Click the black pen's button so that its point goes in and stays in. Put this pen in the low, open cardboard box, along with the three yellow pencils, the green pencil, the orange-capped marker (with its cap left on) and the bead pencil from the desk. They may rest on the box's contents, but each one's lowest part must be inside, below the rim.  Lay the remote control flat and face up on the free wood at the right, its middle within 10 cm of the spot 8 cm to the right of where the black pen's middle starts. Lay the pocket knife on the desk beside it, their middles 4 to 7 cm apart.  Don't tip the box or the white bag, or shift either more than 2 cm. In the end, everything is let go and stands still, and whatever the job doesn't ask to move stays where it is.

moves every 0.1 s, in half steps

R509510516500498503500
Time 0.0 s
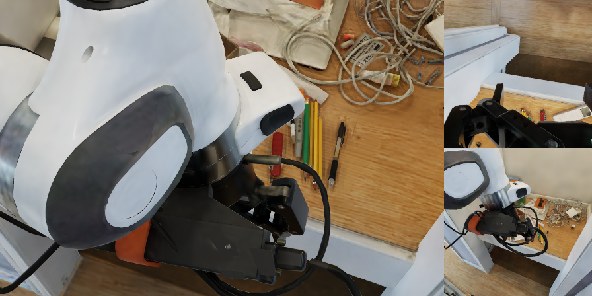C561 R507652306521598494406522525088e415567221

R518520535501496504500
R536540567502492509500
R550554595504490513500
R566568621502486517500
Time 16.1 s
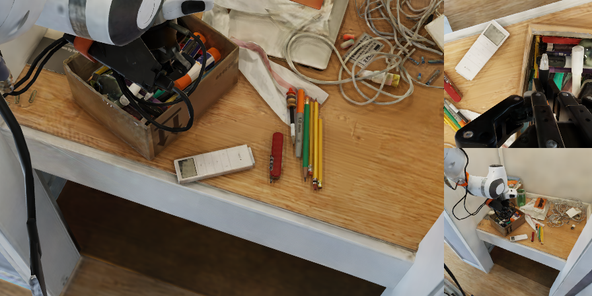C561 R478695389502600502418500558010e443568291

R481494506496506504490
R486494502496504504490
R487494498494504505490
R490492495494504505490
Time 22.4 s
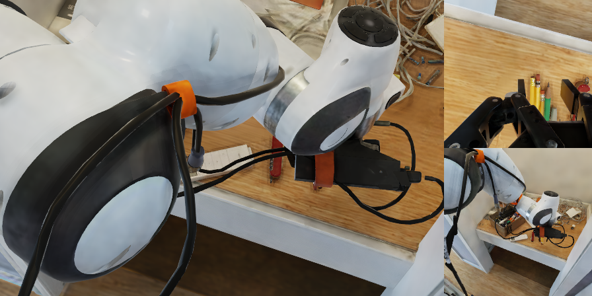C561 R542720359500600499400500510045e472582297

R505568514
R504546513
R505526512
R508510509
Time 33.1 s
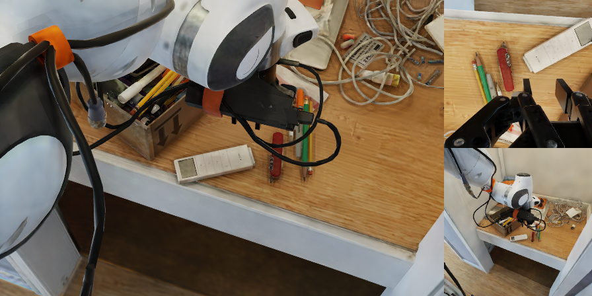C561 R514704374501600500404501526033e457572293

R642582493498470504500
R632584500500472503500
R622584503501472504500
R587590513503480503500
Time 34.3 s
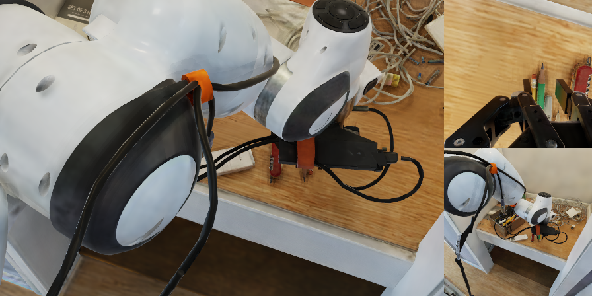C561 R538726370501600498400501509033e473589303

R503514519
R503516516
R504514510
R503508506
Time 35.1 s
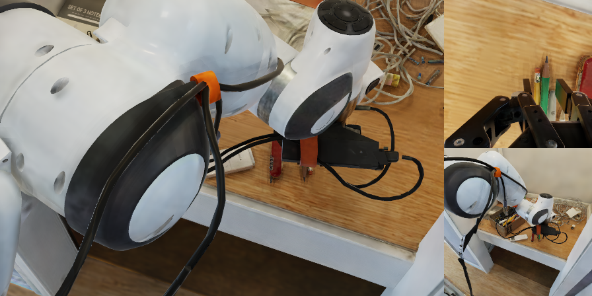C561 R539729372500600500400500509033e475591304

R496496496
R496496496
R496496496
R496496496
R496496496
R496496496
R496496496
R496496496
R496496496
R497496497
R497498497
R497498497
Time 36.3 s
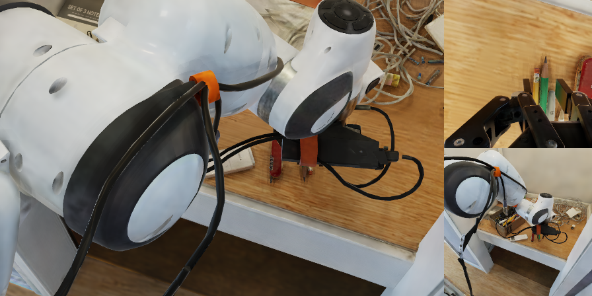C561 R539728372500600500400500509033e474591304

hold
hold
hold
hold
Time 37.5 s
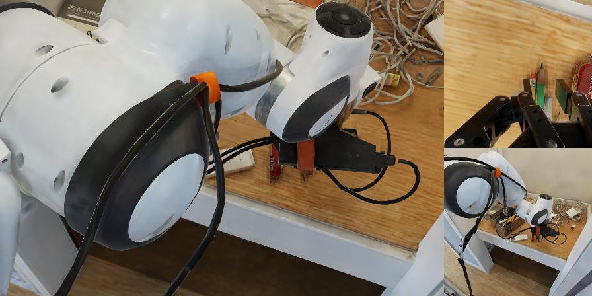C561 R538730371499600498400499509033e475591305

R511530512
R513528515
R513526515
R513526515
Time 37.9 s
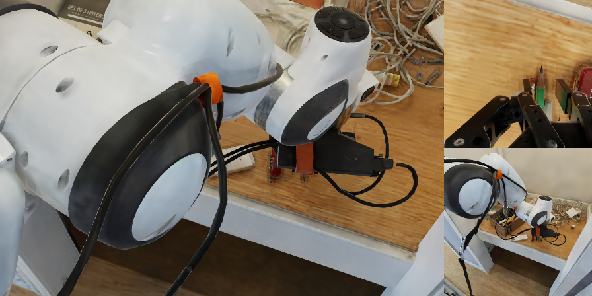C561 R537732370498600498400499509033e475592305

R512526513
R511524512
R512522513
R512520513
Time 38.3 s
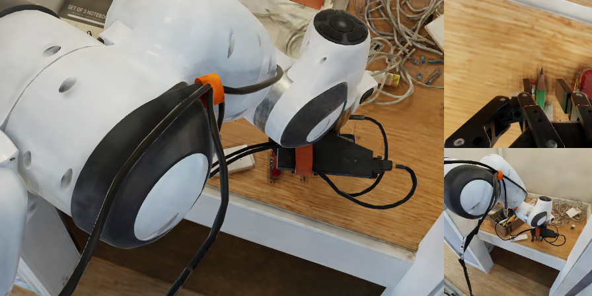C561 R537733370499600498400499509033e475593305

R512518513
R512518513
R512518513
R511516512
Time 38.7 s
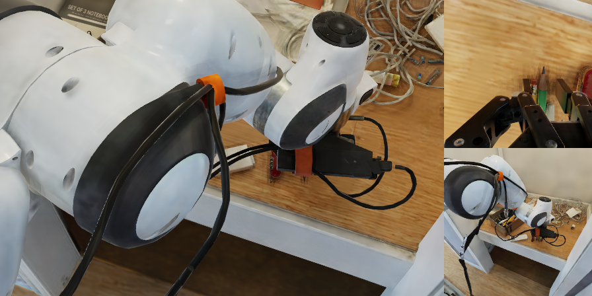C561 R538734371499600499400500509033e475593306

R509512510
R508506509
R500500500
hold
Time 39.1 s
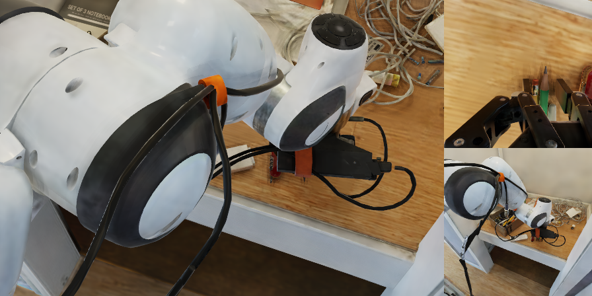C561 R538735371500600499400500509033e476594306

hold
hold
hold
R499500499500500500467
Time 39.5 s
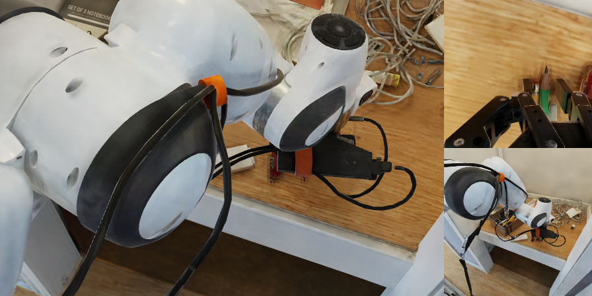C561 R538735371500600499400500509031e476594306

R499500499500500500467
R499500499499500501471
R496494496499500501480
R496494496499500501485
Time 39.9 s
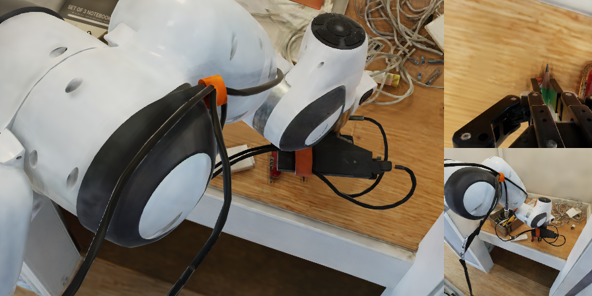C561 R538734372500600500400500509016e475593306

R496494496499500501485
R496470496499500501485
R496446496
R479408500499506501490
R459376505499510501490
R422366512497520503490
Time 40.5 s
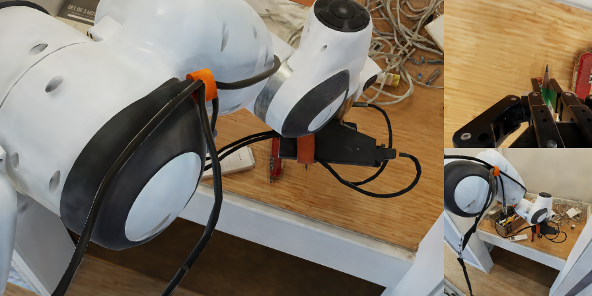C561 R538725374501600501401500511016e473589304

R387370516497528503490
R366380516496534501490
R359390514494536503490
R361400510493538501490
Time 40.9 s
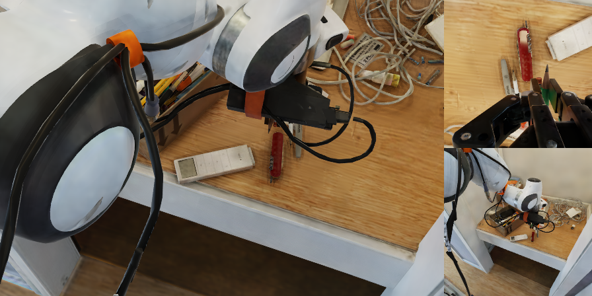C561 R520709382499600502403499524016e462579300

R368404506494540500490
R368422506494538500490
R365438509493534498490
R361460510493530498490
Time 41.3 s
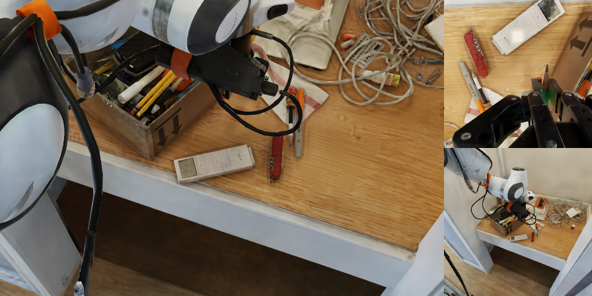C561 R500699388498600502408497540016e453573296

R359476514494528497490
R360488516494528497490
R363494519493526495490
R393514513495522494490
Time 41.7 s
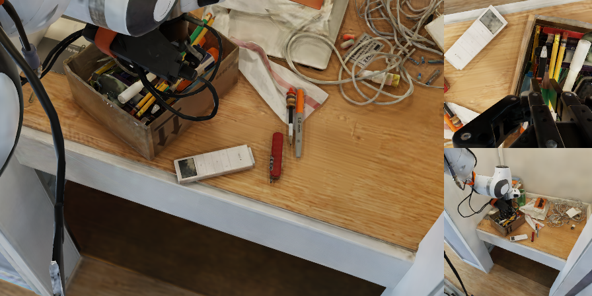C561 R478698394497600501413497550016e447571297

R422534506496518496490
R465556494497512494490
R495574488497510494490
R509570489497506494490
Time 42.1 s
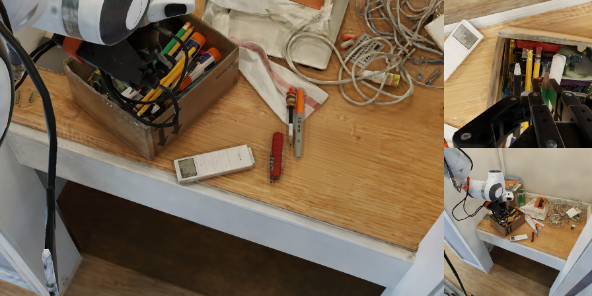C561 R470706394497600500416498554016e445573300

R510560491497506494490
R512536495499504496490
R512514495499504496490
R510500496499504496490
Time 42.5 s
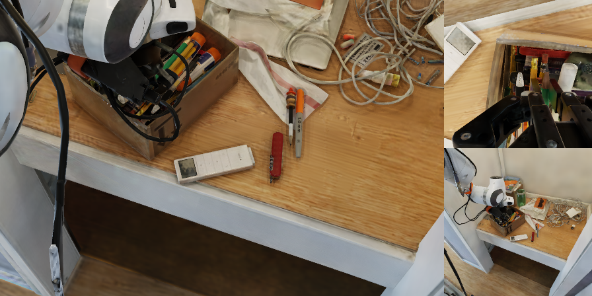C561 R470712394498600500416498554016e445576303

R510494496499504496490
R510494496499504496490
R510494496499504496490
R510494496
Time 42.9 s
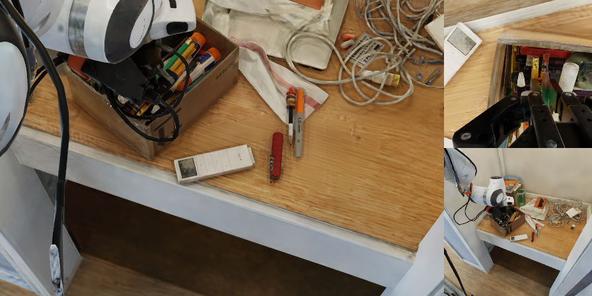C561 R470712394498600500416499555016e445576303

R509494498
R504494499
R501494499
R499496499
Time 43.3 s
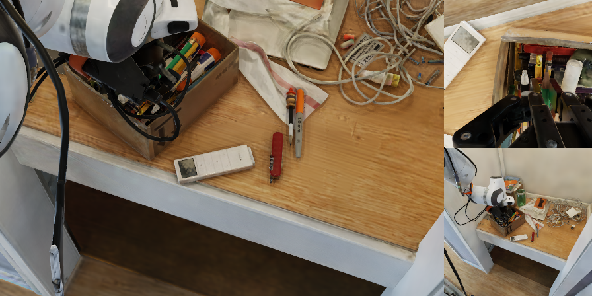C561 R471712394500600500417500556016e446575303

R499496499
hold
R497500497
R497500497
R497500497
R497500497
R497500497
R497500497
R497500497
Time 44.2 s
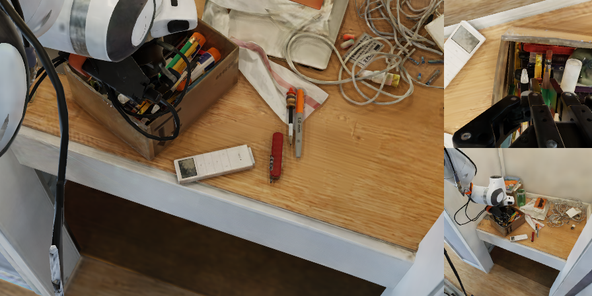C561 R471712394500600500417500556016e445575303

R497500497
hold
R499500499500500500514
R499500499500500500513
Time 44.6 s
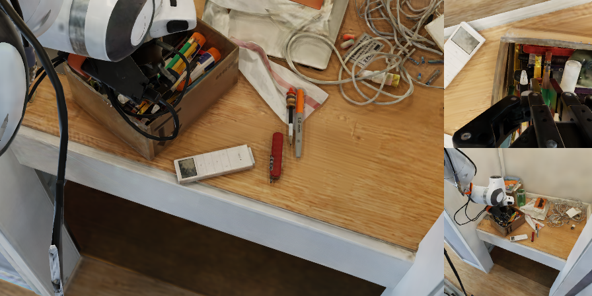C561 R471712394500600499417500556019e445575303

R501498499500500500513
R501498499500500500505
R501476499
R501454499
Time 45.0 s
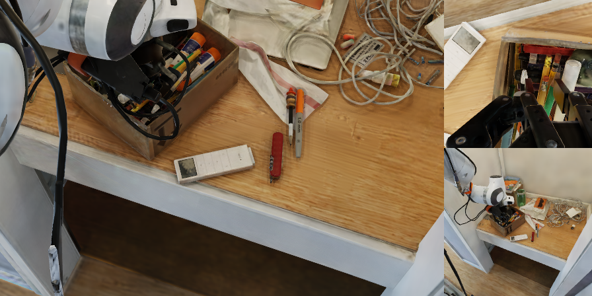C561 R471711394500600499417500556029e445575302

R520426495500496500500
R541406492500492500500
R584426486501484499500
R620456481501476501500
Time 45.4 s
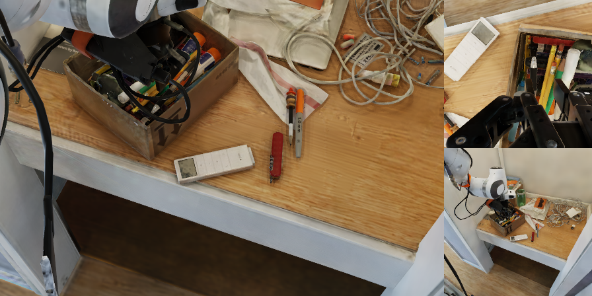C561 R477699392500600499415501553029e445571296

R646490476501470501500
R656512475500468503500
R653528478500466503500
R648542485500464503500
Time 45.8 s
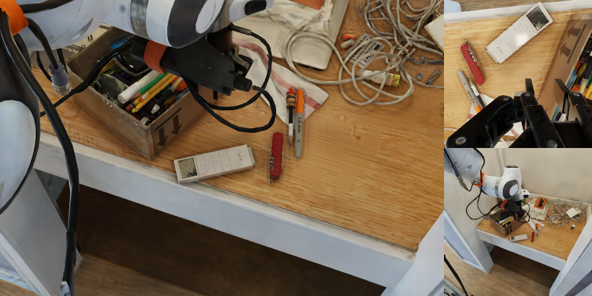C561 R500697385501600499409501541029e452571295

R641558486500462503500
R638572486501462504500
R635582486503462503500
R637588487504464504500
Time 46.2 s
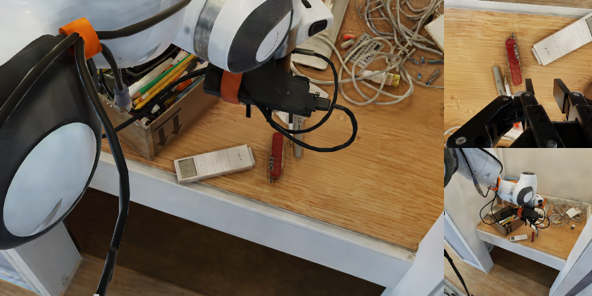C561 R519705378501600497403502525029e460576297

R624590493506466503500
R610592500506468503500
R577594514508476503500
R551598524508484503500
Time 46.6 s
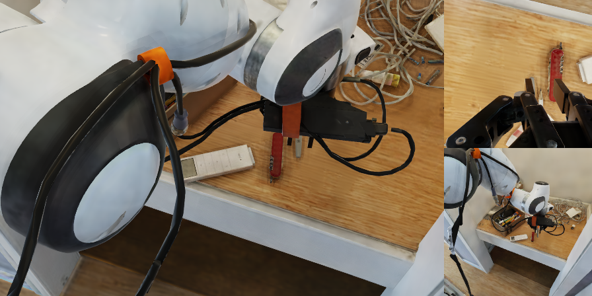C561 R534715373501600496401501513029e468583301

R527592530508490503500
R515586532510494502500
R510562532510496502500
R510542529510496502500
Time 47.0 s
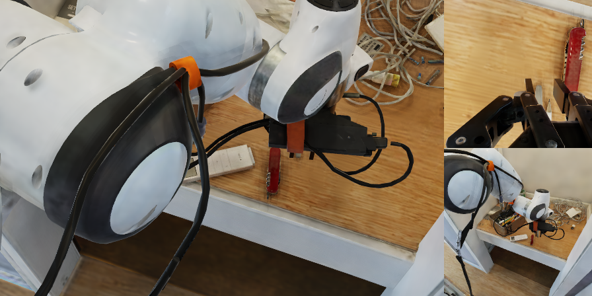C561 R535725373501600495401501511029e472589304

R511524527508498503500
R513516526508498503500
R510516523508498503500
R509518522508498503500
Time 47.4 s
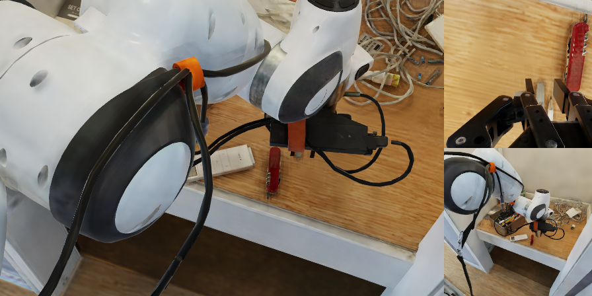C561 R536725375501600497401501511029e472590305

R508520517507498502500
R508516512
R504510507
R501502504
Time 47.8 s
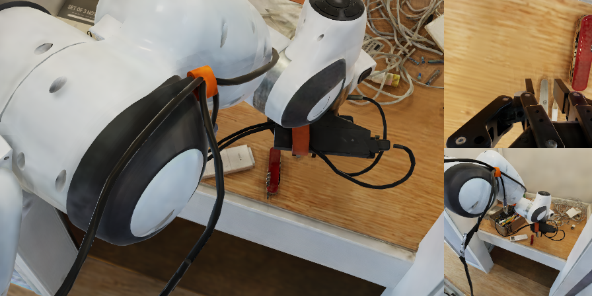C561 R537728376500600499400500510029e474592305

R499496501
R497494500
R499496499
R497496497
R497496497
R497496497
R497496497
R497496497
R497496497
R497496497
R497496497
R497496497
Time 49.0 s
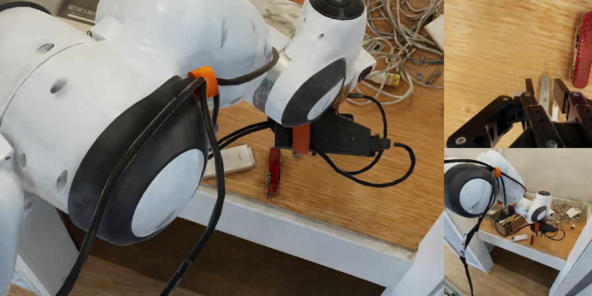C561 R537728377500600500400500510029e474592305

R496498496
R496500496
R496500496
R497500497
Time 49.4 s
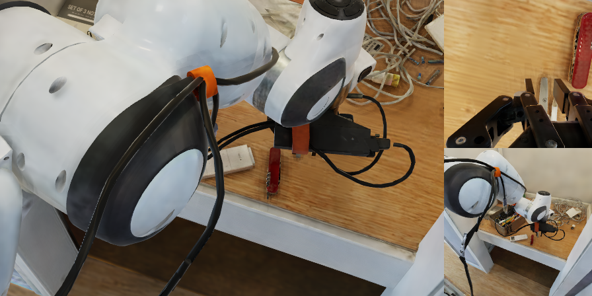C561 R537727377500600500400500510029e474592305

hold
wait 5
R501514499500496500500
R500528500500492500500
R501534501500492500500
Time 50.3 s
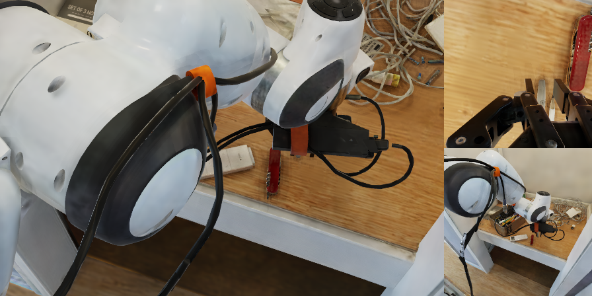C561 R536728376500600499400500509029e474592305

R504538504500494500500
R505536506
R508534509
R509530510
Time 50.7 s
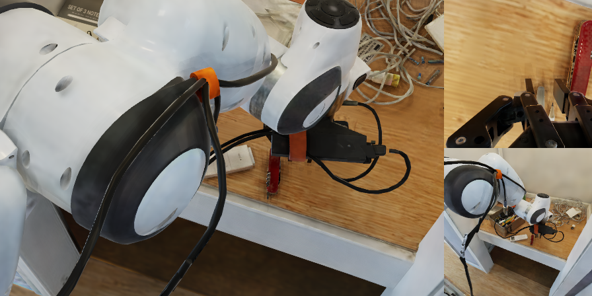C561 R535731375499600499400499508029e475593306

R509526510
R511522512
R511520512
R511518512
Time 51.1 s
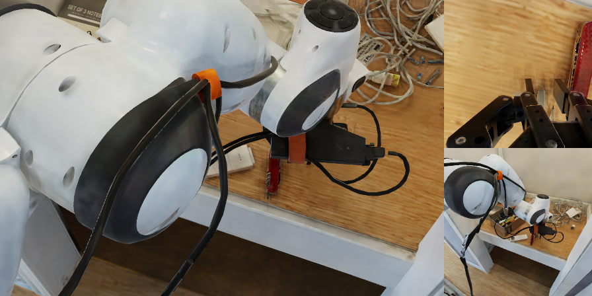C561 R535732375499600498400499508029e475593306

R511518512
R514516512
R515516513
R519514515501496499492
R525512518501498499492
